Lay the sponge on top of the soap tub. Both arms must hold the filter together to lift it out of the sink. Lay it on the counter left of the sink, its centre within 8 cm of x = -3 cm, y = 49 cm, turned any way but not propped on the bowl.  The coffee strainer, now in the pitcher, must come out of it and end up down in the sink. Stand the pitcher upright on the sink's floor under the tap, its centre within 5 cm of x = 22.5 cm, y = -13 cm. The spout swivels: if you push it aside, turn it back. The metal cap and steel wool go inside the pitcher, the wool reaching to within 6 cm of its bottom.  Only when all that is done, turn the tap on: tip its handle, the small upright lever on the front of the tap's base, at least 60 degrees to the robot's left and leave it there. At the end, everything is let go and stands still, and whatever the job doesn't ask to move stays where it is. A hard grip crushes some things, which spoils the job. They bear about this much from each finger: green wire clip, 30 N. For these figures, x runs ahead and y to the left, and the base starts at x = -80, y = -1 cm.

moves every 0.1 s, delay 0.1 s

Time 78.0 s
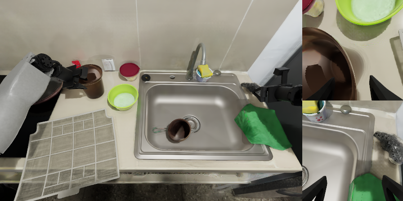C555 R628636362489570571599500516074e669568226 L418643377542586529502531405045e383609254 E500554

L504506502
L504506502
L503504501
L502501500500500499494
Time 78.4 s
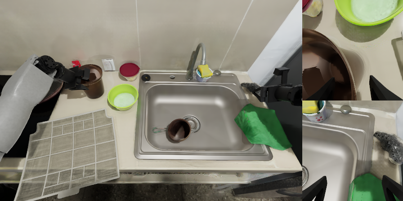C555 R628636362489570571599500516074e669568226 L419646377542586529502531405045e384609254 E500554

L501500500500500499494
L501500500500500500488
L501500500500501500488
L501500500500501500488
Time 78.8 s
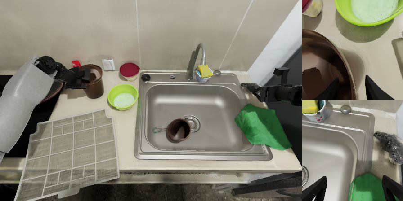C555 R628636362489570571599500516074e669568226 L419646377542586529501531405028e384610254 E500554

L500500500500500500488
L501499500500500500488
L501499500500500500490
L500499500500500500492
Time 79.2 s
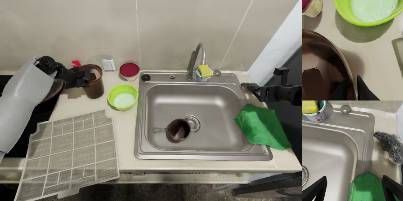C555 R628636362489570571599500516074e669568226 L419646377543586529501531405009e384610254 E500554

L500499500500500500495
L500499500500500500495
L500499499499500500495
L500500499499500500504
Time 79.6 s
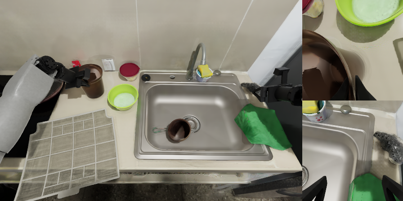C555 R628636362489570571599500516074e669568226 L419645378543586529501532405008e384610254 E500554

hold
hold
hold
L500489499
L500478498
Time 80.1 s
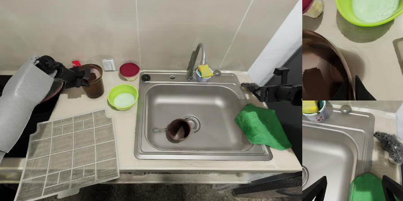C555 R628636362489570571599500516074e669568226 L419645378543586529501531405008e384609255 E500554

L499460498
L501445500
L504433503504500500500
L509430503505500500500
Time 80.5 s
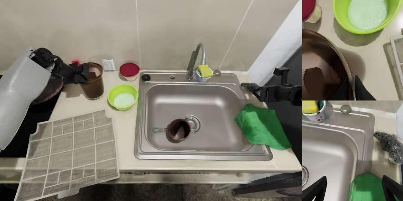C555 R628636362489570571599500516074e669568226 L421631375543587525501527404008e383606256 E500554

L523452499503502500500
L532474498502502500500
L537484497502502499500e500494506
L526490498502502499500e498493503
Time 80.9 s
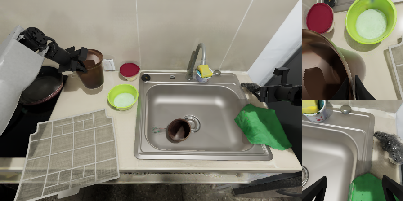C555 R628636362489570571599500516074e669568226 L431619374543587526499529404008e381602259 E500554

L522490498502502500500
L525488500503501500500
L534490498503502500500
L527492499502502499500
